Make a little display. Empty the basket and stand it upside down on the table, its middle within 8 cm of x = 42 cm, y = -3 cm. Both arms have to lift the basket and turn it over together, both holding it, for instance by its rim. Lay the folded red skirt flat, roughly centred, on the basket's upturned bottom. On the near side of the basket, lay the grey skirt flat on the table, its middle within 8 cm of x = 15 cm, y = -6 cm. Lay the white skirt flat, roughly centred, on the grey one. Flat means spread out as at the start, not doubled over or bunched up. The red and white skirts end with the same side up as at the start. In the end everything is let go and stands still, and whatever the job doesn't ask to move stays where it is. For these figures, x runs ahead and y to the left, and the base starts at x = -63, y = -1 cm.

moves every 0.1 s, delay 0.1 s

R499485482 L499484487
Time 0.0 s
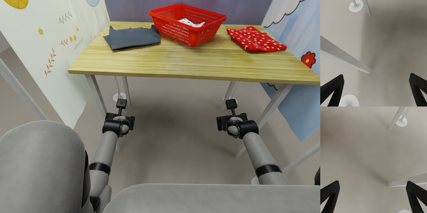C546 R588661380513567573598479502089e577606260 L451662381491568573598518496089e456607262

R501469464 L497466476
R501464455 L495460471
R505470453 L492465468
R502470461 L494465473
R501467468498500499500 L496463479499500501500
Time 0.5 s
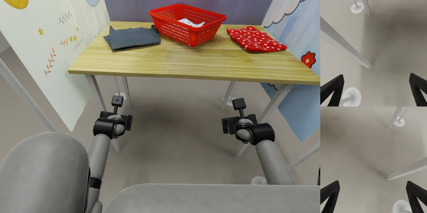C546 R586643362512567573598480502089e580609247 L451645367492568573599516495089e453609253

R502466479497500499500e502500491 L496462487498499501500e498500497
R501465487497500499500e503499502 L497460493498499501500e499499505
R502464494497501499500 L498460498498500501500
R502462498497501499500 L498457503499500501500
R501458502498500499494 L498456505500500501494
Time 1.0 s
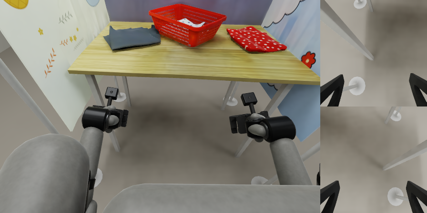C546 R587627354515572568598478502089e582608245 L449628361489573567598518496089e451608253

R501457502498500500494 L499458503499500500494
R500459502498500500495 L500458503499500500495
R500458502498500500500 L501456504499500500500
R502458501498500498500 L501456504499500500500
R507460501500499498500 L493456503500500502500
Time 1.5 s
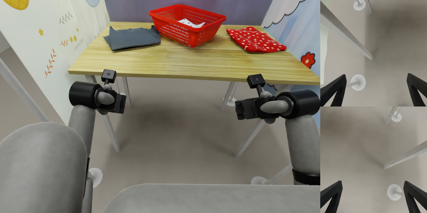C546 R586609354513574566598480502082e586602254 L452610361492576565599516494082e448602262

R504472500497501498500 L493469502499499502500
R503471500498499499495 L497469501500500501495
R501478499496501499495 L498477500498499501495
R502472499498500499500 L499471501499500500500
R503479499496502499500 L499477501498499500500
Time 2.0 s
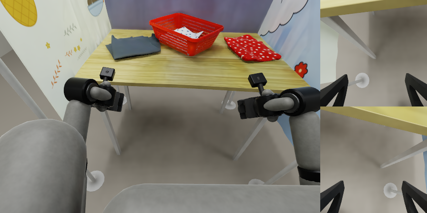C546 R586608357513575564598480503077e588598258 L449608364490577563598517495078e444597266

R502474499498500499500 L498470501499500501500
R502480498496502499500 L499477501498499500500
R502473498498500499500 L498471501499500501500
R501479498496501499500 L499477501498499501500
R502473499498500499500 L498470501499500500500
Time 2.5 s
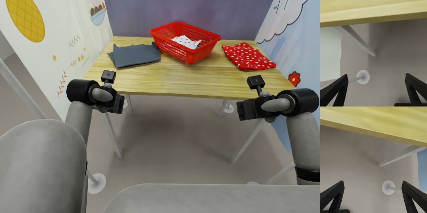C545 R587611353514577562598480503077e588599254 L451612361490579561598517494078e446598263

R501480498495501499500 L499477501498499500500
R503474499498500499500 L498471501500500501500
R502480498495502499500 L499477500498499501500
R502474499498500498494 L499471500497499500494
R501480498495501498494 L499478501498499500494
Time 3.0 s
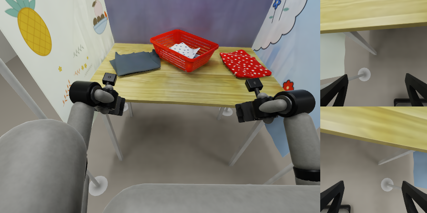C544 R587612361513579560598480504075e589597262 L450612366489580558598517496075e447596268

R501474498497499499500 L498471501497499501500
R502480498496501499500 L499477501
R501476498495500498500 L498473501498500502500
R501474498496496498500 L499470500497501501500
R501478498495498498500 L497476501
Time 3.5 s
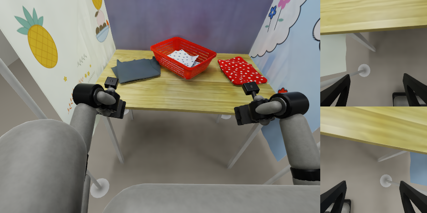C545 R587616355514581556598480505071e590597258 L451616363490583555598516493072e446596266

R500483500494495498500 L497481501497502502500
R496486499493490498500 L498484500496504502500
R498487499493485496500 L497487500496506502500
R496491499493482497500 L497491500496508503500
R498493500493482496495 L497494500496509503494
